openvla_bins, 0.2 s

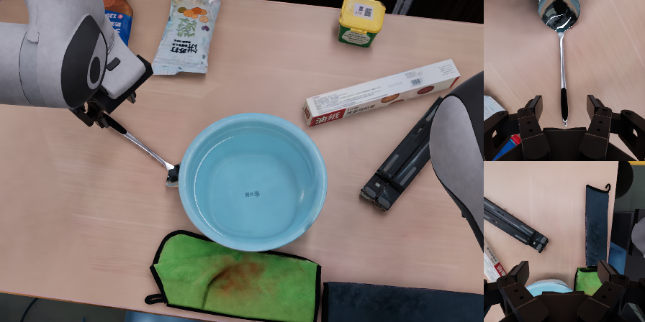R 284 23 627, 1 42 91, -12 90 -42, 85. L -217 -91 863, 1 40 92, -65 70 -30, 55. Camera 888, 0 -39 -92

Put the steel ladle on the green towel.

128 128 128 128 128 128 255 128 133 144 139 115 130 141
